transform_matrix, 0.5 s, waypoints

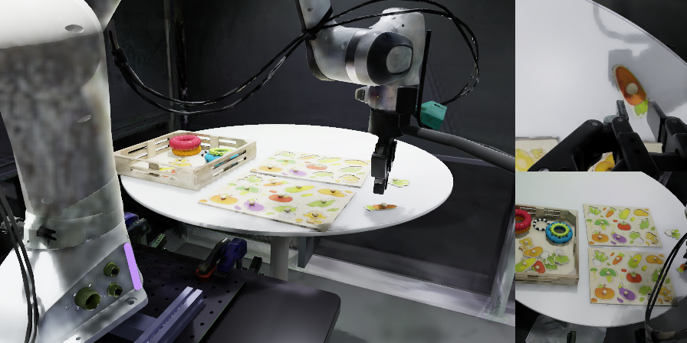R 509 -317 50, 0 1 -100, -100 5 0, 26. Camera -346 -408 371, 86 38 -33, 40 -92 0
matrix: -0.050 -0.999 -0.003 0.509 -0.999 0.050 0.007 -0.317 -0.007 0.003 -1.000 0.050; gripper: 0.026

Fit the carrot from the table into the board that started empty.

matrix: -0.041 -0.999 -0.004 0.510 -0.999 0.041 0.005 -0.329 -0.005 0.004 -1.000 0.018
